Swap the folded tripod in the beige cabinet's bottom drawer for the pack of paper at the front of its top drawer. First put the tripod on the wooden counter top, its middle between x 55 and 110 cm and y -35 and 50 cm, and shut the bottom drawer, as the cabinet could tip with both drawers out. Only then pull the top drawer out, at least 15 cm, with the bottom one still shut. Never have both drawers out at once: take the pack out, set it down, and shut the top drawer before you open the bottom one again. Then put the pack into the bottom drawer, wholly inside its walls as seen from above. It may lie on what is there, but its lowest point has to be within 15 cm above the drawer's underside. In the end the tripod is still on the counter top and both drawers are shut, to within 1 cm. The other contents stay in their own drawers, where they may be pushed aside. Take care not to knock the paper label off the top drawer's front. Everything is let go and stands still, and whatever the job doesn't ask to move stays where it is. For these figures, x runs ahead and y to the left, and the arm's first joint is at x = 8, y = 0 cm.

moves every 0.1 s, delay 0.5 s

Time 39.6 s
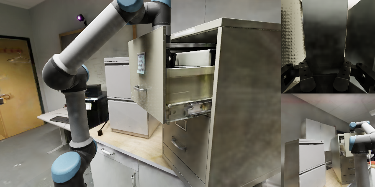C513 R523519406500600500593500536052

R504461504498499494490
R503456504497499492490
R499453503499499488490
R496455502500499487490
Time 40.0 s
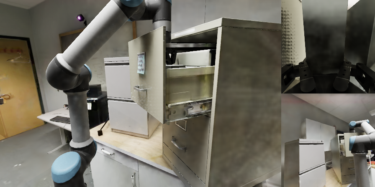C513 R524514406500600499593500537052

R491457501502499485490
R490456500503499484490
R488456498505500483490
R487455497507500481490
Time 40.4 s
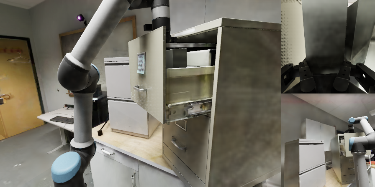C513 R525501407507600496593495537052

R485454497509501480490
R485453498511501479490
R487452499512501480490
R489452500512501480490
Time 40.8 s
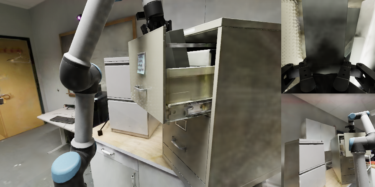C513 R523486408523597499590479538052

R491450504512501480490
R491448507511501479490
R493464506507501486490
R495481503503500492490
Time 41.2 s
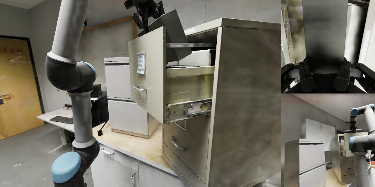C513 R518471407545589510583455533052

R498495501
R498496501
R498496501
R498496501
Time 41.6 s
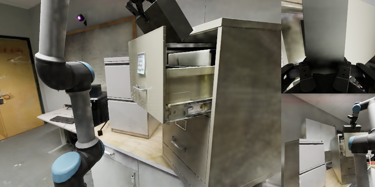C513 R515453408565573522569431523052

R499496501
R500498501
hold
hold
